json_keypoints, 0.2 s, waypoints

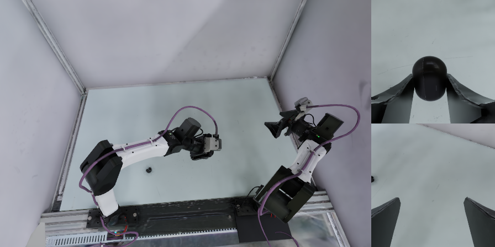R 289 -386 242, 85 50 -15, 51 -86 -1, 85. L 218 -105 116, 2 -77 -64, -98 12 -17, 40. Camera -186 2 956, 56 -3 -83, -7 -100 -2
{"right": {"points": [186.5, -446.2, 260.2, 261.9, -340.5, 242.7, 315.2, -430.8, 241.4]}, "left": {"points": [216.1, -12.7, 193.5, 189.0, -100.9, 111.2, 247.7, -108.1, 121.4]}}

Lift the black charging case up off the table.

{"right": {"points": [175.9, -408.7, 254.9, 239.0, -294.8, 241.1, 301.2, -378.8, 231.4]}, "left": {"points": [219.2, 3.4, 220.5, 210.5, -101.1, 161.3, 228.5, -105.1, 169.1]}}
